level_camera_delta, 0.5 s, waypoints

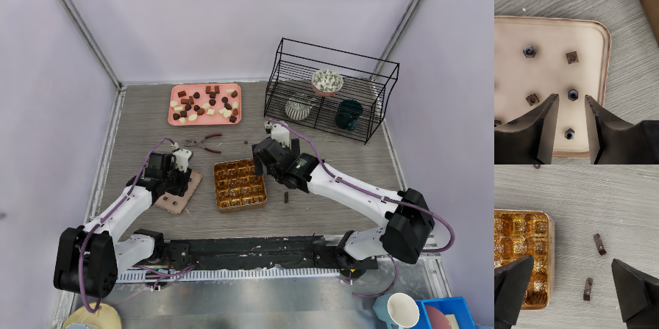R 82 781 407, -6 67 74, 99 -6 13, 88. L -242 896 373, 23 83 52, 92 0 -40, 30. Camera 939, -1 89 45, 100 1 0

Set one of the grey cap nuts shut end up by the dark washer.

L501520498498501500501
